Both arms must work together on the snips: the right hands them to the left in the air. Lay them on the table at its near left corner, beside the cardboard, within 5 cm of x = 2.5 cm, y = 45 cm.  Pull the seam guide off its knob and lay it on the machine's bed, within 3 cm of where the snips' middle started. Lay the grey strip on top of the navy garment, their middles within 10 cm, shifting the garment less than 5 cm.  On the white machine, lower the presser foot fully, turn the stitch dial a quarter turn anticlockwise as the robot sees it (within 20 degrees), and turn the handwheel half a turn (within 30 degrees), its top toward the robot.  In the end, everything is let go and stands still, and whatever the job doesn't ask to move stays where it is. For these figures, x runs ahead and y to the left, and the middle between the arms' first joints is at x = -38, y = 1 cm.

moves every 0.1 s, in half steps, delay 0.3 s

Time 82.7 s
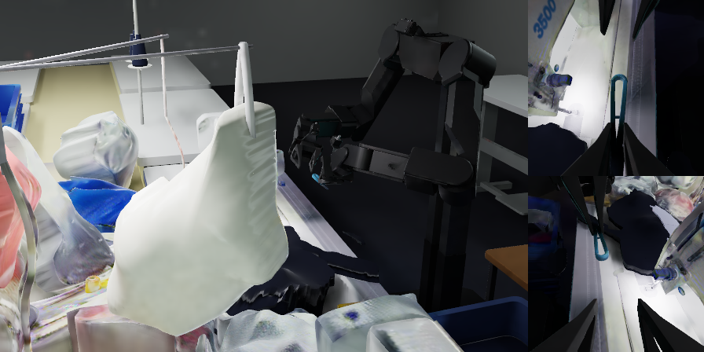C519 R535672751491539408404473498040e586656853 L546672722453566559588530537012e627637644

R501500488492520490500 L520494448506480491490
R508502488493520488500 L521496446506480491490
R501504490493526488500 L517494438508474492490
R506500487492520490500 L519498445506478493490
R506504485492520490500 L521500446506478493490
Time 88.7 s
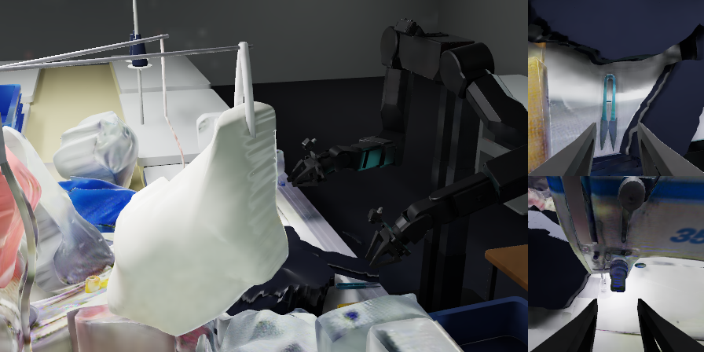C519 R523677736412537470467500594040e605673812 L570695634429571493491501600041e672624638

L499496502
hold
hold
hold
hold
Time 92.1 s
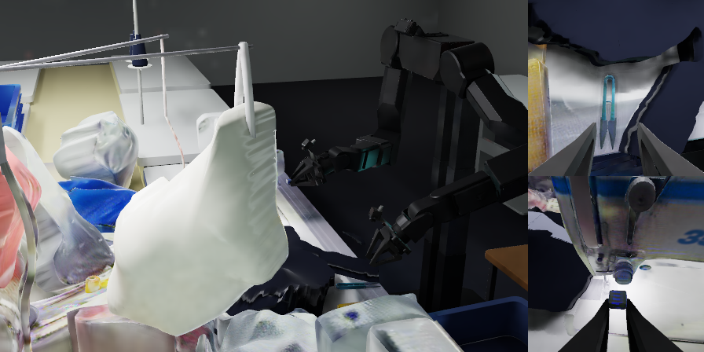C519 R522677734412537469467500594016e600672813 L570694634429570493491500600041e672623638

hold
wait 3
R498510516516498502490
R498518529532494503490
R497524534538492504490
R496520532538494506490
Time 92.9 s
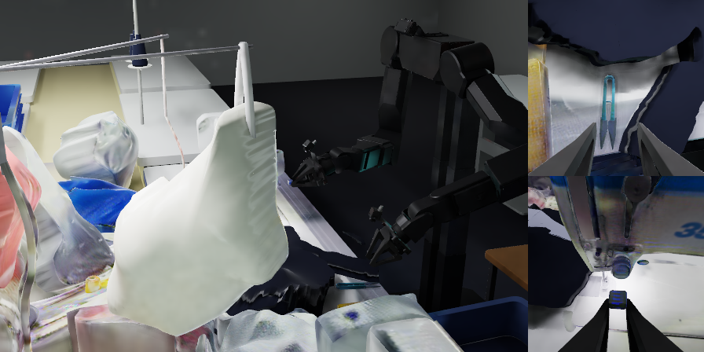C519 R524680737412540472467493594016e600672816 L570694634429570493491500600041e672623638

R491518527536494506490
R489518526534492505490
R483526533539494502490
R479528534539494500490
R472526528537494500490
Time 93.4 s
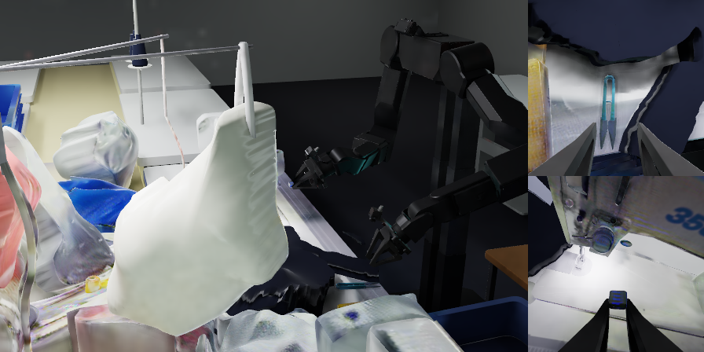C519 R524685747412544482463461584016e595670824 L570694634429570493491500600041e672623638

R469524531539496500490
R464526532538496498490
R463526531538496496490
R460526535540496496490
R458526534538496496490
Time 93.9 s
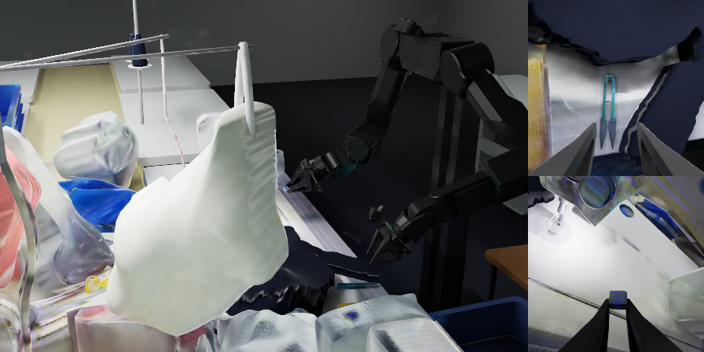C519 R519692754414550493458439567016e588666829 L570694634429570493491500600041e672623638

R457526536538498496490
R457526536538498496490
R456526534538498496490
R455526537540498496490e469484494
R442524538534498497490e467482491
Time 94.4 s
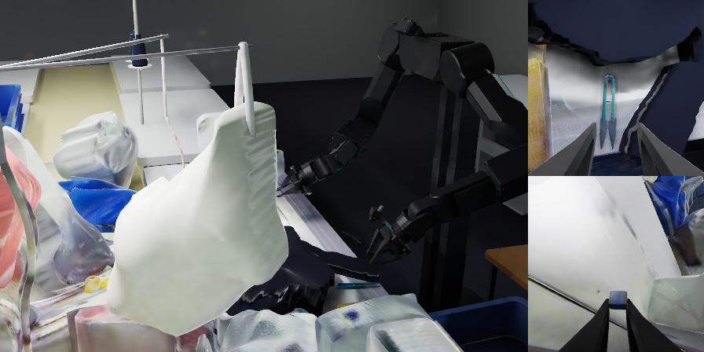C519 R511699763417555509452421538016e578661831 L570694634429570493491500600041e672623638

R434524538526500497490
R440512529519502499490
R437504526508504500490
R432508523
R444506522
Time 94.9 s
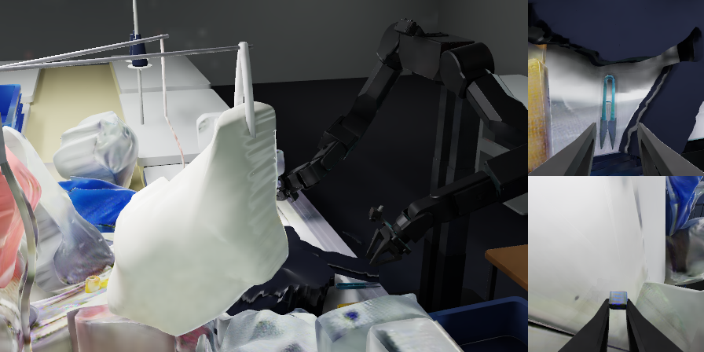C519 R500704770418553520450415518016e571657830 L570694634429570493491500600041e672623638

R438500521
R431504517
R441502517
R442500513
R440510509
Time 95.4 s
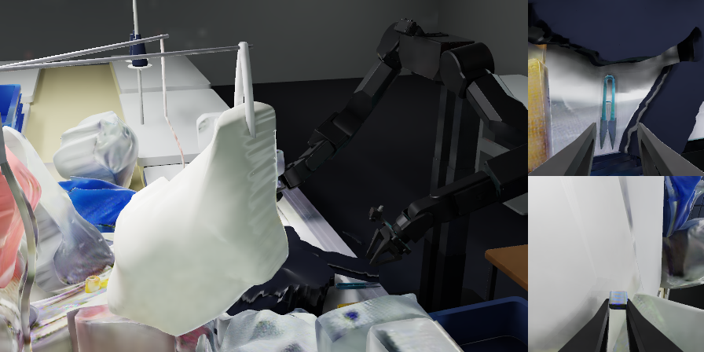C519 R486706774417553520450415516016e564653828 L570694634429570493491500600041e672623638

R445512512
R455510513
R480506505501504498515
R494496498499502496515
R496492493499500498513
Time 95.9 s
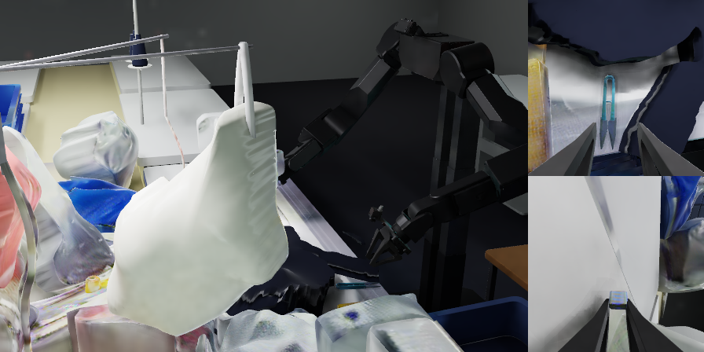C519 R473707778417552521450415515016e559649823 L570694634429570493491500600041e672623638

R498496491
R518494488
R537492485
R554492475
R563492475
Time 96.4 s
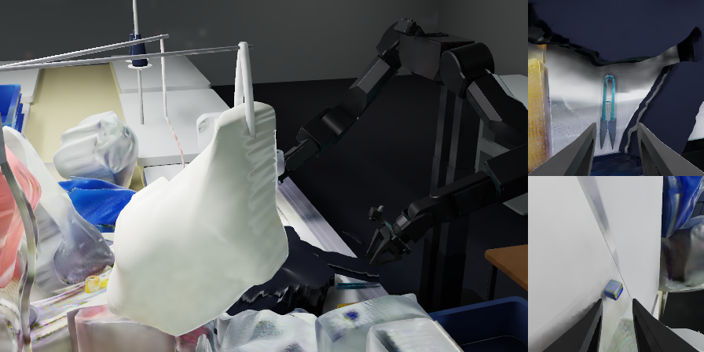C519 R473706778418553523450415516029e559650823 L570694634429570493491500600041e672623638

R566488472498496501508
R567484473498498501508
R567486473
R568484471496496501507
R569484473498496499507
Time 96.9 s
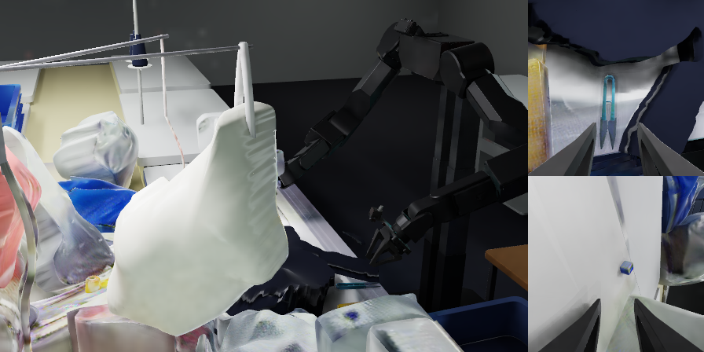C519 R488704774419553524450415517036e565654828 L570694634429570493491500600041e672623638

R564486478
R540492482e529518502
R533492484498498501507e529518500
R534496489496502499507
R533492478
